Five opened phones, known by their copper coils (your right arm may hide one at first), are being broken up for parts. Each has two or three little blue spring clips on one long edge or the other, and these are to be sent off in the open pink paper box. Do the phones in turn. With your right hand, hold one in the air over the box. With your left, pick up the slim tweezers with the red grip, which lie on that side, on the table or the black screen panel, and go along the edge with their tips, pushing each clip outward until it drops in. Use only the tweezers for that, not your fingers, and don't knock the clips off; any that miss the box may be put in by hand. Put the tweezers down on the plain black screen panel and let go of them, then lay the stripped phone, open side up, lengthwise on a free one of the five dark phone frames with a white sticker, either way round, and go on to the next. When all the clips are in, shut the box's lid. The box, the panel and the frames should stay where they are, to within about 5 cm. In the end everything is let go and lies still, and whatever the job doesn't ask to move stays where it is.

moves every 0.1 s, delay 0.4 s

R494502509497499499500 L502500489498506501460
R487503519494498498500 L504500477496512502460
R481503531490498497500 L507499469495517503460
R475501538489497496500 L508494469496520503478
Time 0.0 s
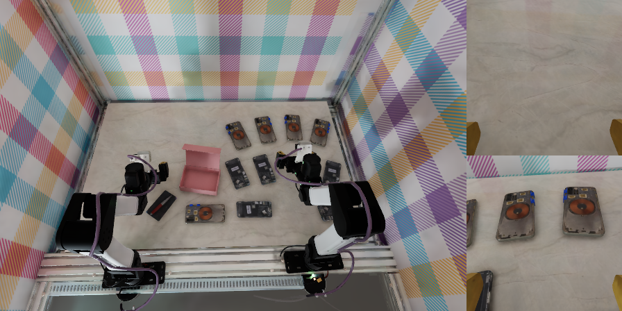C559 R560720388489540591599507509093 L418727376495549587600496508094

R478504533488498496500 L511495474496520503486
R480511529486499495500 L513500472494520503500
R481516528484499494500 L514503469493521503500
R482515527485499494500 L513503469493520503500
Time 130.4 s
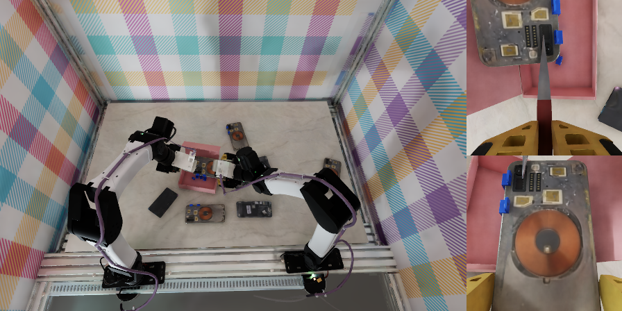C559 R489722368433561543515455588072 L451712367525594522480528406009

hold
L499500497
L499502495
L498504493
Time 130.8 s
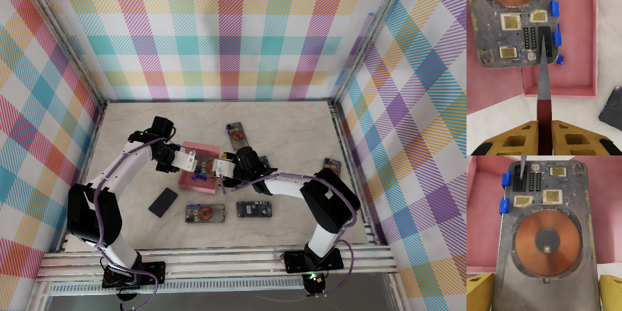C559 R488722368433560543516454588072 L451712367526594523480529406009

L498506493
L498507493
L498507492
L498509490
L498509490
L499508492
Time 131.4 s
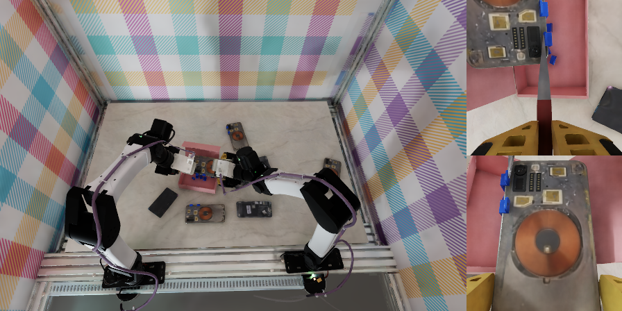C559 R488722368433560543516454588072 L450712365526594523480529406009

L499505496
L499504497
L499504497
L500503498
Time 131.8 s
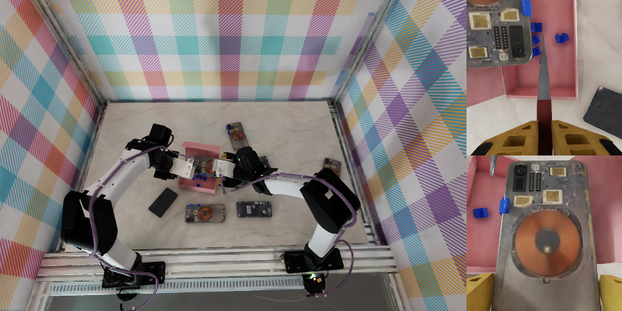C559 R488722368433560543516454588072 L449714361525594522479528406009

L500502501
L501501503
L501501503
L501501503
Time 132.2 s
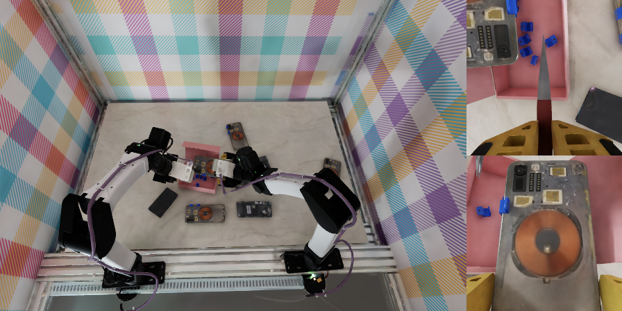C559 R488722368433560543516454588072 L449716359525594522479527406009

L501501503
L501501502
L500502501
hold
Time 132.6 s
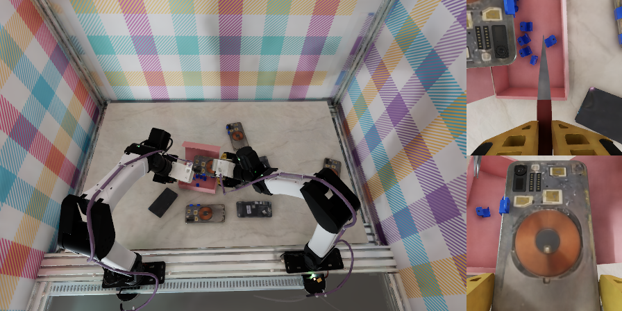C559 R488721368433560543516454588072 L449716359525594522479528406009

hold
hold
hold
L499492497
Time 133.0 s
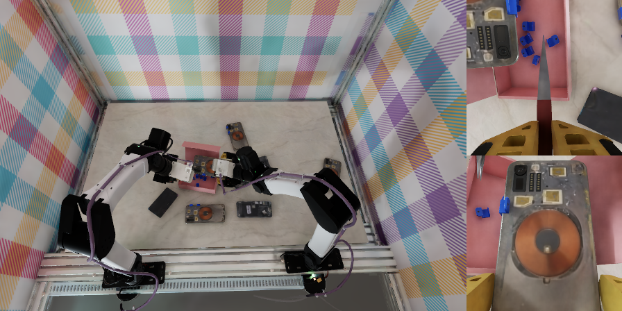C559 R488721368433560543516454588072 L449716359525594523480529406009

L498483494
L500474495
L502467498
L510467508
L516473514
L521481518497501500492
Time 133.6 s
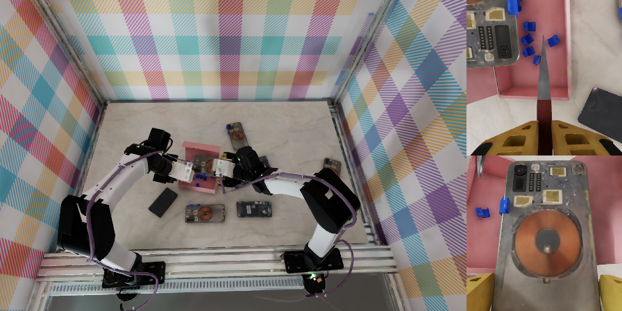C559 R488721368433560543516454588072 L449715359526594524480529407009

L521492519494501501492
L514501511493500502492
L509508505493500502492
L506514501494500502492
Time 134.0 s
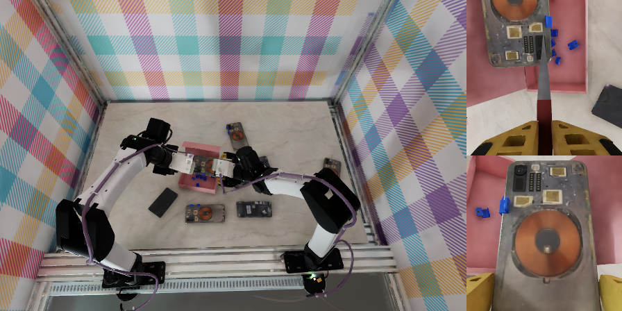C559 R488721368433560543516454588072 L453702365528591530480536409009

L505519501495500501492
L504521500496500501492
L503520499496500501492
L503520498496500501492
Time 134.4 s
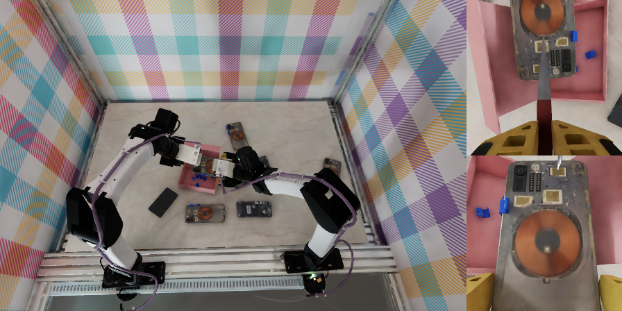C559 R488721368433560543516454588072 L456702369527592527480533408009

L503517499
L503517498
L503518497
L503516497
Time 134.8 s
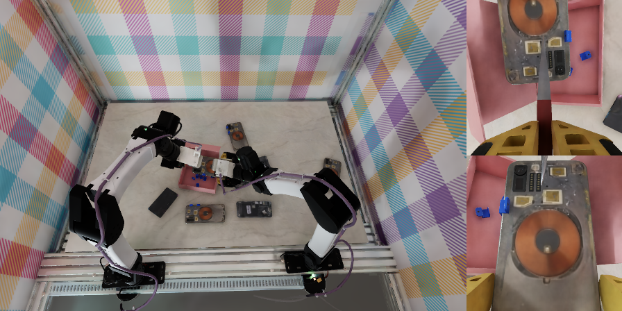C559 R488721368433560543516454588072 L456705368526593525480530407009

L503514497
L503510498
L503506500
L503503501
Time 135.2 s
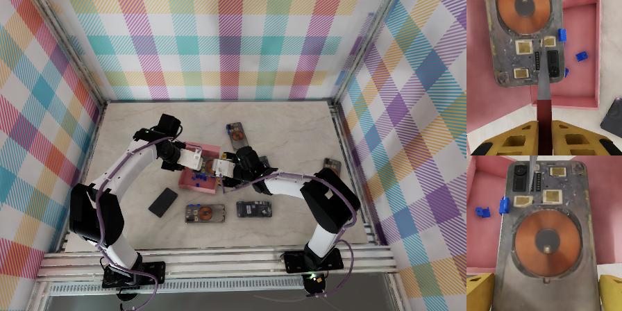C559 R488721368433560543516454588072 L456709367526594523480529406009

L503502501
L503502500
L503502499
L503502499
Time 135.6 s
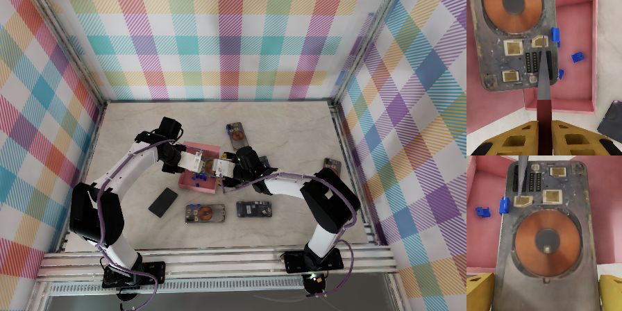C559 R488721368433560543516454588072 L456711366526594523480528406009

L502502500
L500502500
L500502500
L500502500
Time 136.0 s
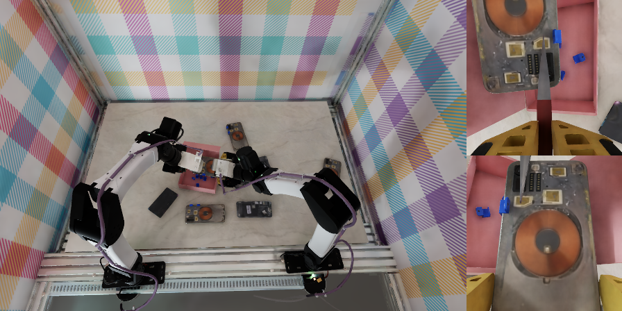C559 R488721368433560543516454588072 L457711366526594523480529406009

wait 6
L500503498
L500505496
L499506494
L499505492
R499498501 L497504490
R498496503 L495503488
R497494503503499502490 L494501486
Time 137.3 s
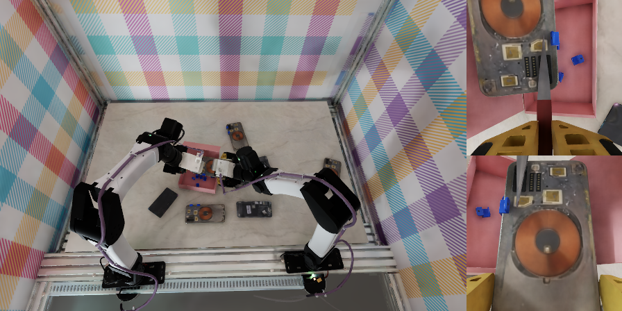C559 R489722368433560543516455588072 L457713366526594522480528406009

R496493503503499502490 L494500487
R496493503503499502490 L495500488
R496493503503499502490 L495501486
R497493503503499502490 L494502484
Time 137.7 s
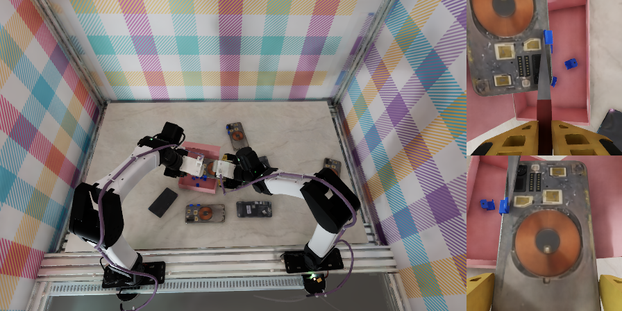C559 R489723367435563542515456589072 L457715364527594522480528406009

R497494503503499502490 L494503482
R497494503502500502490 L494502486
L496497491
R503507495497500498490 L498491495
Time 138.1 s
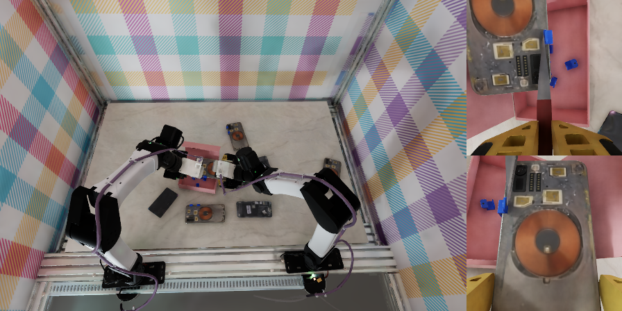C559 R489723367435563542515456589072 L457716363528593525481530407009

R504510494496500497490 L498491495
R505510494496500497490 L498491495
R505510494496500497490 L499491495
R505510495496500497490 L499494496
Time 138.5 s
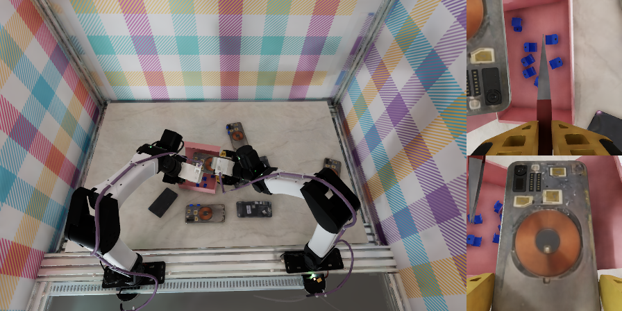C559 R487719370432557546517452586072 L456719360526594522480527406009

R504509495497500497490 L499499497
R503507496497500498490 L499502497
R502505497 L499502498
R502504498
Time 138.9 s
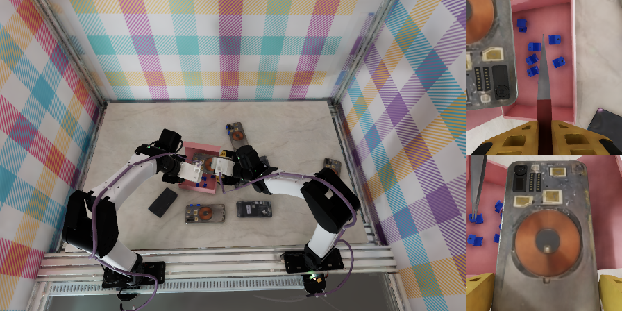C559 R488720369432558545516453586072 L456716360527593524480530407009

R501502499
R501502499
hold
hold
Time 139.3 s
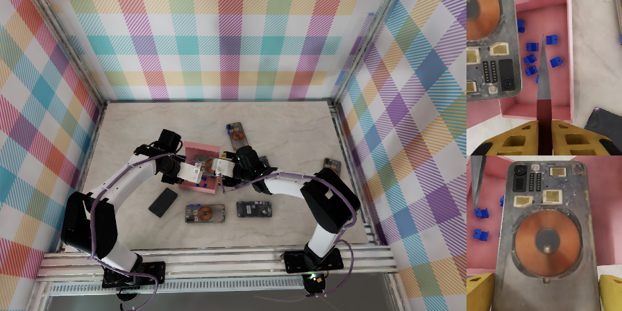C559 R488721368433560544516454587072 L456716359526594523480529406009

hold
hold
hold
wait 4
L500495499
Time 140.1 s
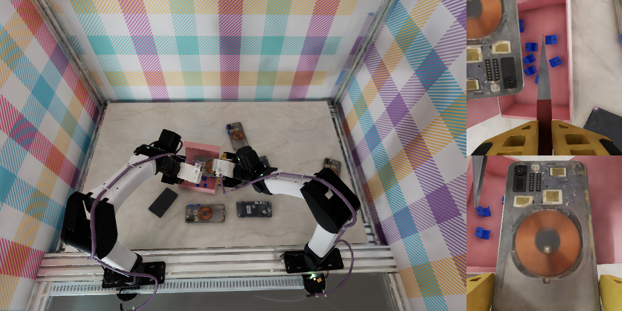C559 R488721368433560543515454588072 L456716359526594523480529406009

L500489498
L499480494501497498492
L498470491501494496492
L494468487502487492492
L491471484502481488492
L488481480500477486492
L487492477498475484492
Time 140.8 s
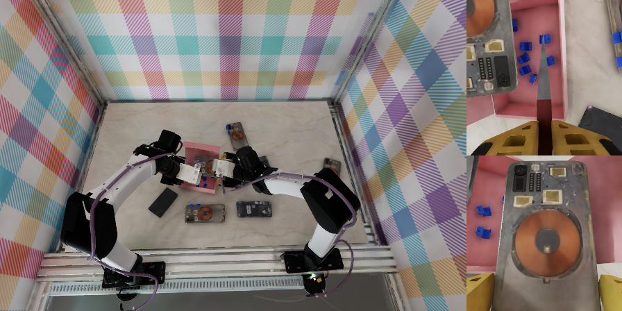C559 R489722368433561543515455588072 L455716357526594521480527406009

L488497479497475483492
L490497482499474482492
L491495487501474481492
L491494489502474480492
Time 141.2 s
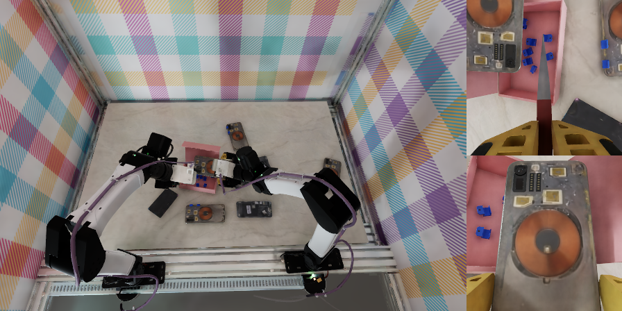C559 R489722368433561543516455588072 L451708351528592529497531405009

L490495491503474480492
L490496492503475480492
L489498493503475481492
L488499495503475481492
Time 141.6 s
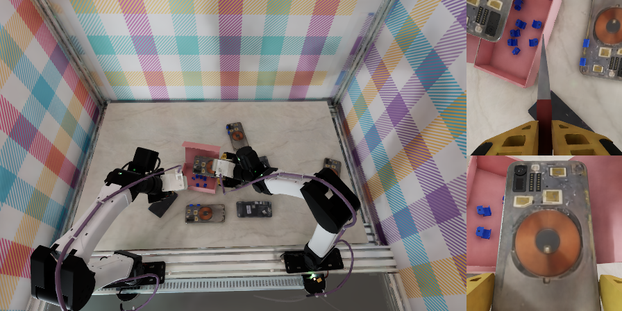C559 R489722368433561543516455588072 L445709342531589533524526407009

L486502498503475481492
L485504499503476481492
L483508504504476481492
L482510507505477481492
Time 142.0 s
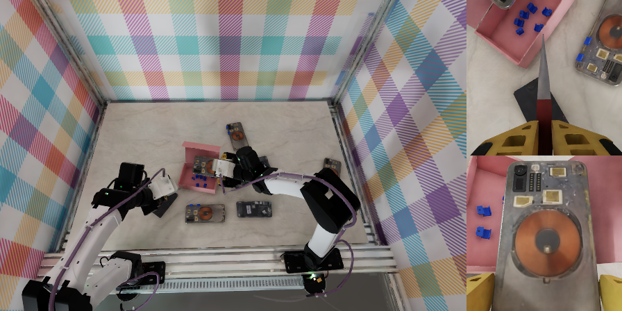C559 R489722368433561543516455588072 L439711335532585542551522416009

L485518512506478481492
L489523516506479482492
L496515518507486486492
L501514520509490489492
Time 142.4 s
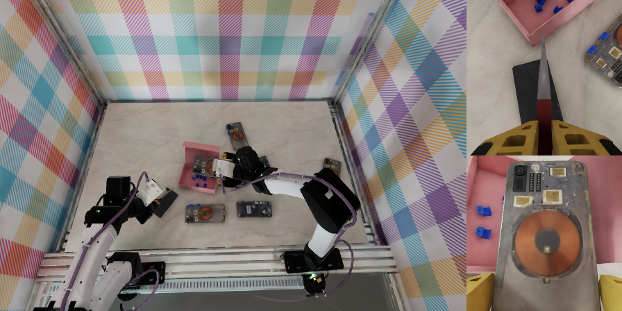C559 R489722368433561543516455588072 L432716332531581549574512434009

L503512522510494492492
L504517518509495493492
L504514517508496495492
L504501518510497496492
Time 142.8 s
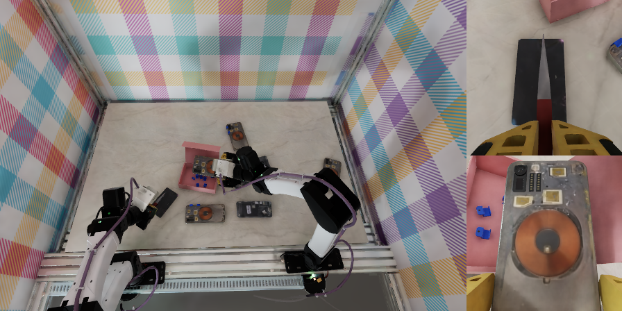C559 R488722368433560543516455588072 L427727331530578555587502451009

L503497519510498497492
L501497518510498498492
L500502514508499498492
L501504511506499498492
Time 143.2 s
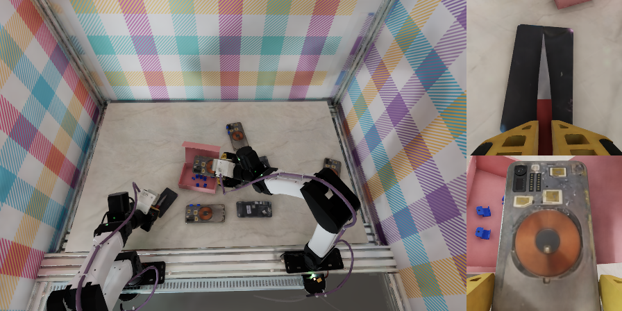C559 R488721368433560543516455588072 L428736331530578555589497455009

L501501511506500499492
L501500512507500499492
L500499513508500499492
L501501511507500499492
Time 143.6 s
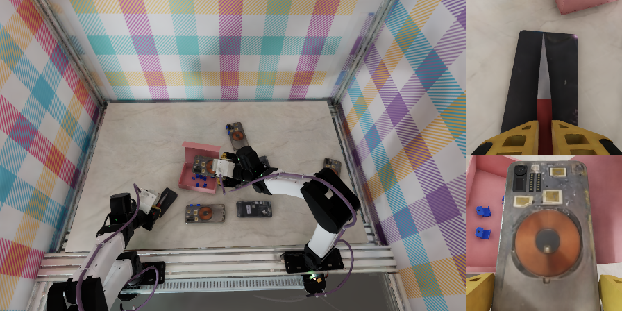C559 R488721368433560543516455588072 L428738333530576558590498456009

L501499510506500499492
L501498507504500499492
L501498505503499498492
L501498504503500498492
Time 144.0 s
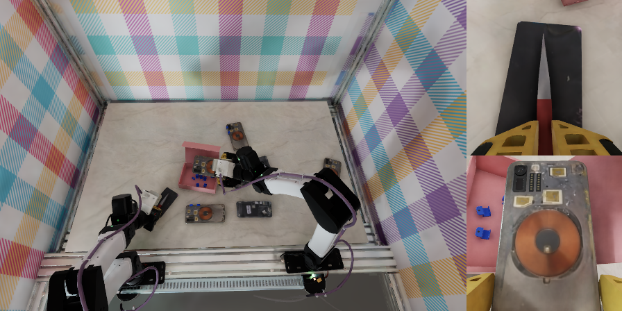C559 R488721368433560543516455588072 L428740334530575559590498456009

L501498504503500498492
L501498504503500498492
L502498503
L502498502
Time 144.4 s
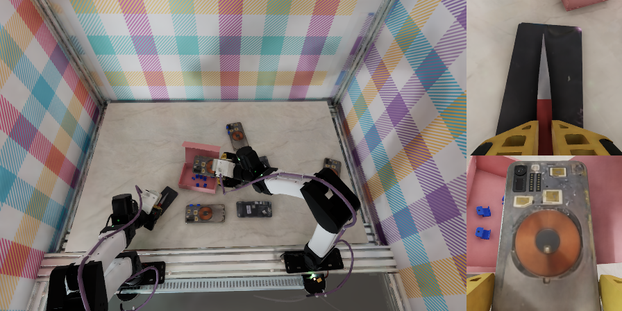C559 R488721368433560543516455588072 L428740335530574560590499456009

L502498502
L501498502
L501498502
L501498501
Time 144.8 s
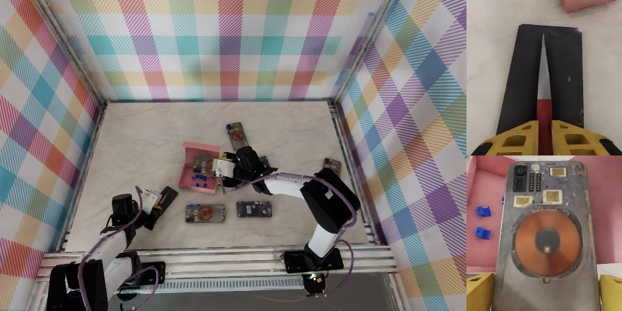C559 R488721368433560543516455588072 L428741335530573561590500456009

L500498501
hold
hold
hold
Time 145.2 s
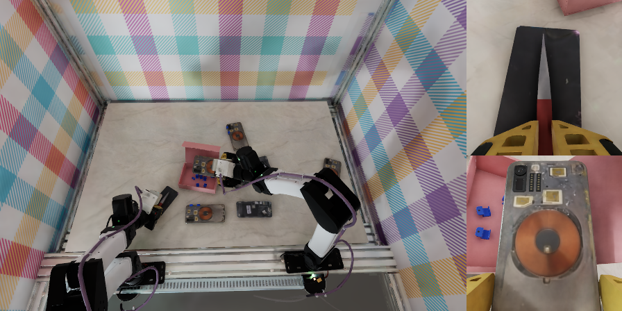C559 R488721368433560543516455588072 L429740335532572561590499455009

hold
hold
L500499501500500501524
L500499501500500501524
L499499501500499501519
L498499501
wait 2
R501495497
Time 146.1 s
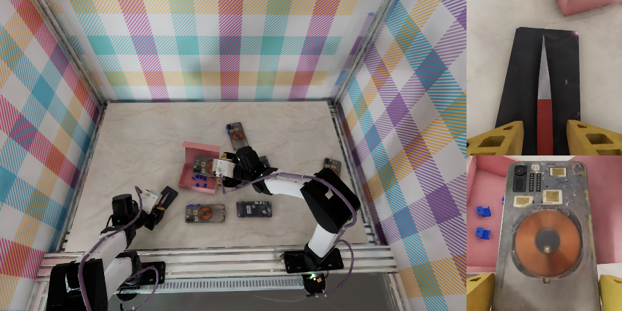C559 R488721368433560543516455588072 L429740335532572562589499455031

R502491493
R507483484
R512475476
R518475466499503500490 L500496500500501500500
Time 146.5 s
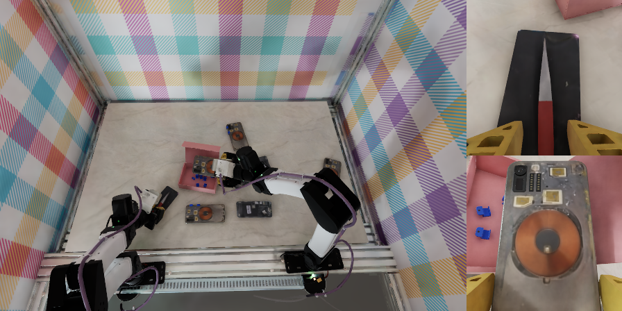C559 R488721368433560543516455588072 L429740336532572562590499456031

R521482461498506501490 L501491500
R527494459496509499490 L501487500
R523504472495510497490 L501488501
R530507480494514497490 L500488497499503499500
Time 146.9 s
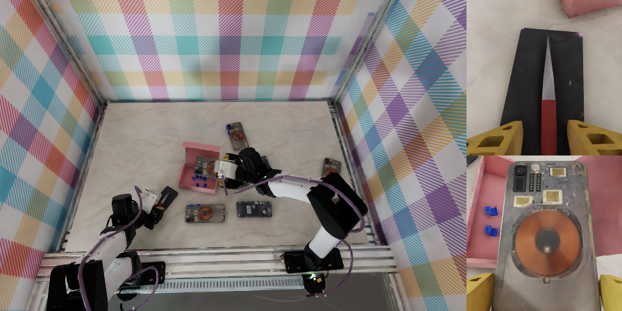C559 R491717364432559543516454587072 L428740336530572562590499457031

R536507485493519499490 L499487493498504499500
R539506485493519499490 L500485492498505499500
R542504497492522501490 L500481490499506499500
R544503509492525502490 L500481485498507498500
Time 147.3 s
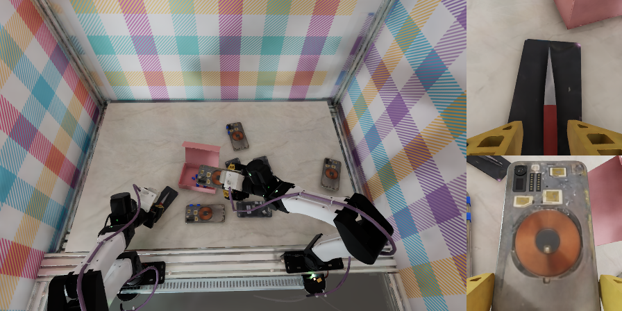C559 R495713351431557544520457588072 L428736336530571563590500457031

R546505520490528502490 L502487486498506498500
R548507527489530501490 L505494489498506497500
R545507530489529501490 L508500491497506497500
R541505529489528502490 L508501494498506497500
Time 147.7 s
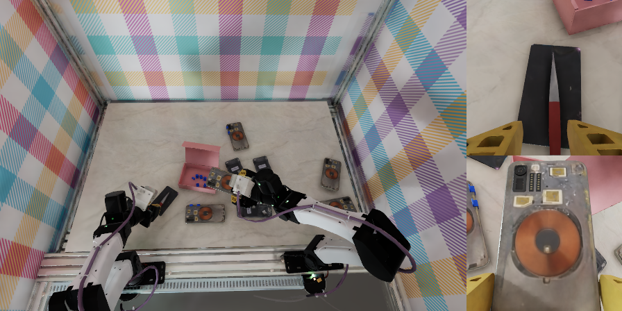C559 R505713347436558550536465587072 L426730335529571563590501457031

R537504530490528502490 L506499497500505498500
R535503532490528503490 L505497499501504498500
R534505533490528503490 L504497500501503498500
R535508533490529503490 L503498500
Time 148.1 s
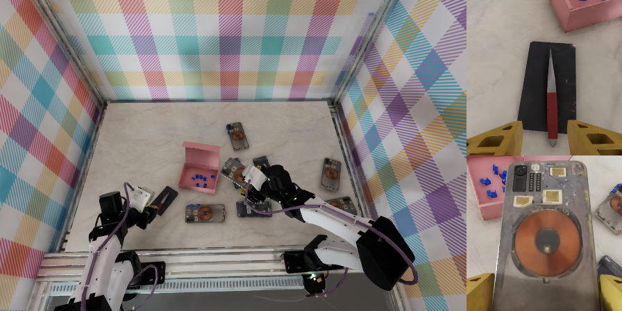C559 R516715354447561558556475579072 L426729333531572562589500455031

R533517528490529503490 L501498501
R531525523490528502490
R525529517492526502490
R520525515495524502490
